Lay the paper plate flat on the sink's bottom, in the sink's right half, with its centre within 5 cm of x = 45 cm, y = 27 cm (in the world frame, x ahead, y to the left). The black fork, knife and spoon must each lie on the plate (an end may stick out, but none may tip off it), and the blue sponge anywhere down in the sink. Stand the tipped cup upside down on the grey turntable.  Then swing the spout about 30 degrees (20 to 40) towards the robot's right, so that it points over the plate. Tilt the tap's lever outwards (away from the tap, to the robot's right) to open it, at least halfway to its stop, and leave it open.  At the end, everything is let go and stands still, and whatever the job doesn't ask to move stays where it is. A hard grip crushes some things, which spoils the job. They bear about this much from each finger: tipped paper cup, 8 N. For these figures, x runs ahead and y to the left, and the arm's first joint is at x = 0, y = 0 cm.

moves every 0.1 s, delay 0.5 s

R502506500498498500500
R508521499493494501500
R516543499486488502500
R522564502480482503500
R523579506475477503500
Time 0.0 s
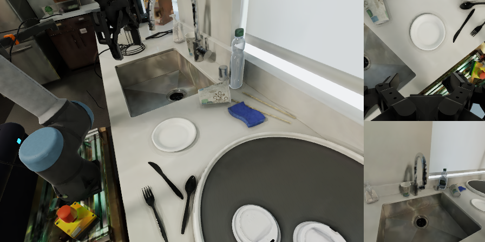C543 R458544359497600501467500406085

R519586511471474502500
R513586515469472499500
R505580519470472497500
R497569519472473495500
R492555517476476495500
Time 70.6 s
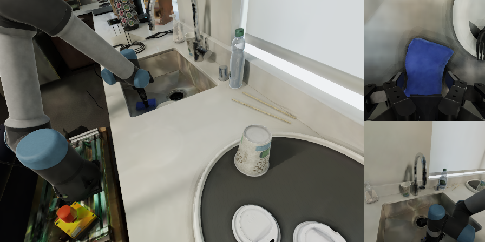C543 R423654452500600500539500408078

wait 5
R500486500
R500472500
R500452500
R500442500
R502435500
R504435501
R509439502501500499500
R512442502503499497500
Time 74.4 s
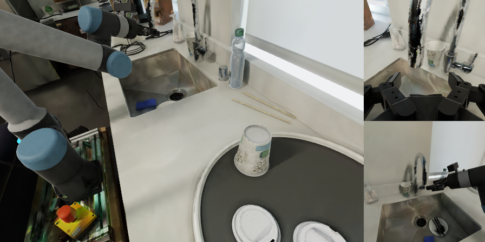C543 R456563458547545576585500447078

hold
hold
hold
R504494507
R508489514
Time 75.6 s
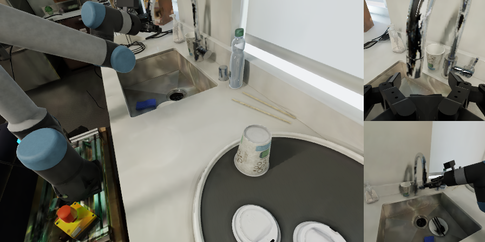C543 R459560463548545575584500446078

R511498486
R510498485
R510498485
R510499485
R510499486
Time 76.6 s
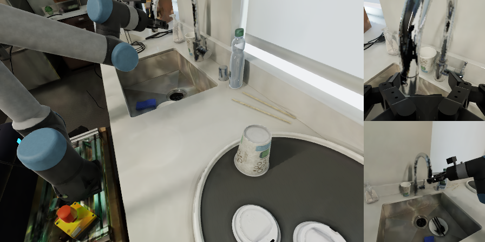C543 R468557456548545576584501446078

R511499487
R512499487
R512499488
R511499488
R511498487
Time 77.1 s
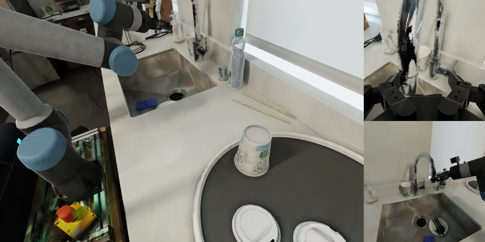C543 R472557450548545575584501446078

R509490479
R506483470
R504472457
R505468450
R505466450
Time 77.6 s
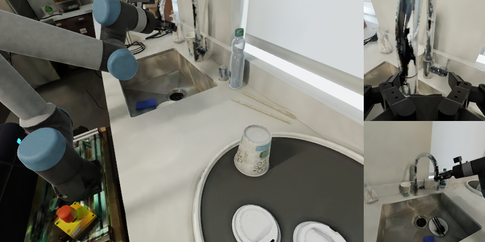C543 R477557445548545575584501446078

R504470455
R502482473
R501491488
R500498500
hold
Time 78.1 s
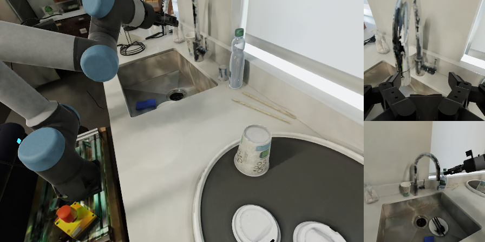C543 R479546427548545575584501446078

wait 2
R504499503
R513502509500498500500
R527508520499496500500
R539517530499493500500
R547526541499492500500
R551537548500491500500
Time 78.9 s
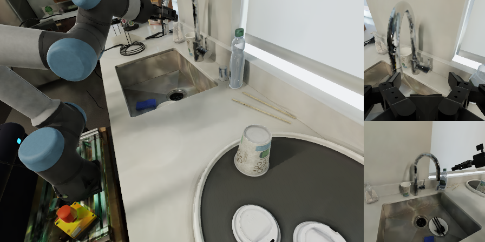C543 R480542420548545575584501446078

R551547554500491500500
R547556555499491500500
R539560554499492501500
R529558549499493501500
R520550539500494500500
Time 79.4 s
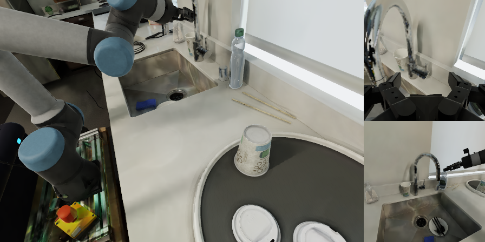C543 R497550433541546579589500454078

R511533525500496500500
R504516512
R500504504
R499501501
hold
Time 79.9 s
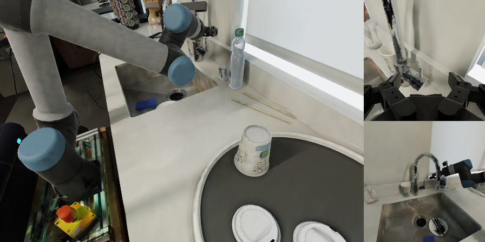C543 R515575455531547583594500465078

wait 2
R501504506500500500460
R503506510500500500460
R504508514500500500460
R505507513500500500475
R505507513500500500491
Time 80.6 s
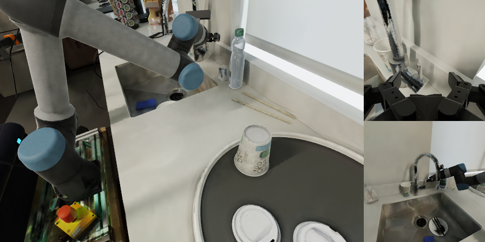C543 R516579458530547583594500466078

R505507513
R504507513
R505507513
R505506506
R506504500
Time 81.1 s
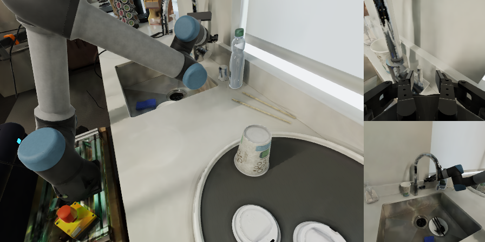C543 R518582463529547583594500467036

R505504493
R506504491
R506505489
R506505488
R506506487
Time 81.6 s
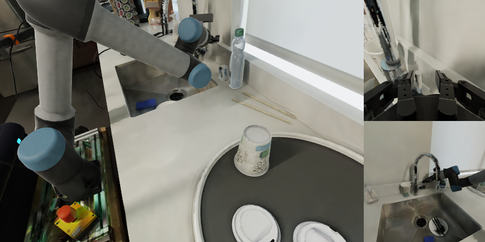C543 R519584467529547583594500467036

R506506486
R502499486
R498493485
R493483477
R491478469
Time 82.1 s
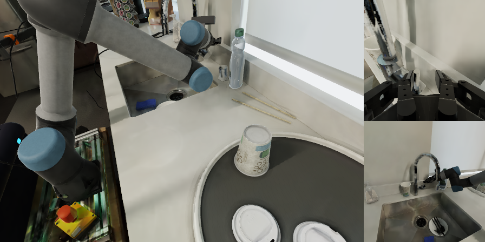C543 R521586463529547584594501467036

R494483475
R498492487
R501499497
R501500498
R501499498
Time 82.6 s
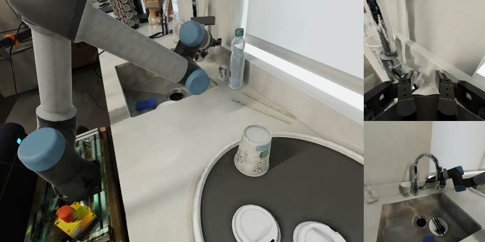C543 R519582456529547583594501467036

R501499498
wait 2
R497494491500500500540
R494487484500500500540
R490478472500500500540
R489473467500500500534
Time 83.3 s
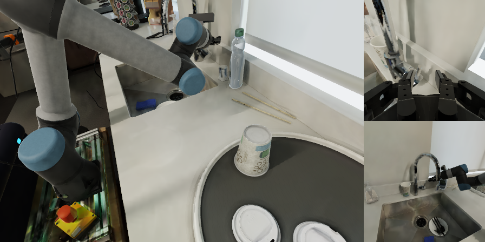C543 R518580453529547583594500467036

R490475469500500500521
R492480476500500500508
R496490488
R498496494
hold
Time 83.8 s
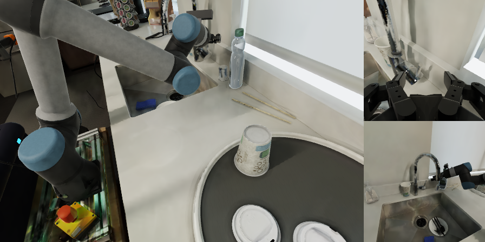C543 R515574445529547583594501467077

hold
hold
hold
hold
hold
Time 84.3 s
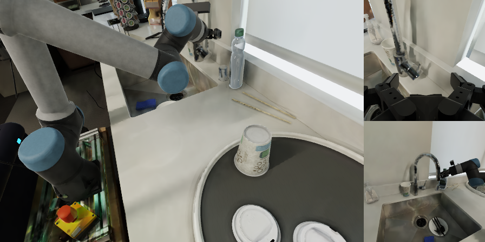C543 R513569438529547583594501466085

hold
hold
hold
hold
hold
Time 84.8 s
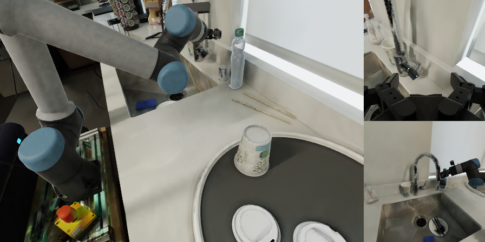C543 R513569439529547583594501467085

hold
hold
hold
hold
hold
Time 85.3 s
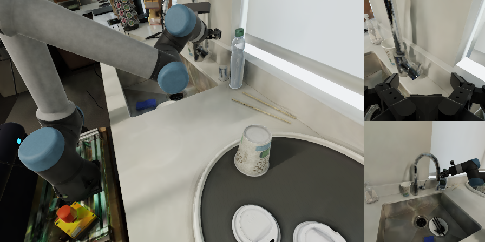C543 R513569439529547583594501467085

done
